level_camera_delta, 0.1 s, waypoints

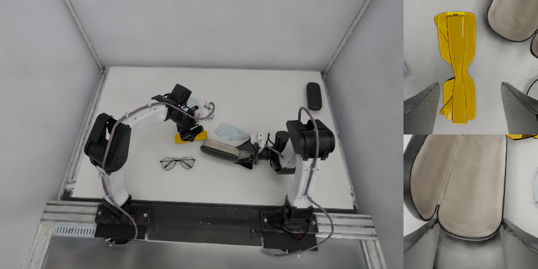R 132 943 440, -98 12 17, 17 0 99, 60. L -56 889 516, 53 84 8, 17 -2 -98, 63. Camera 960, -1 87 49, 100 2 0

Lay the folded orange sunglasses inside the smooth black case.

R500500500500499499495 L502498510502501498499
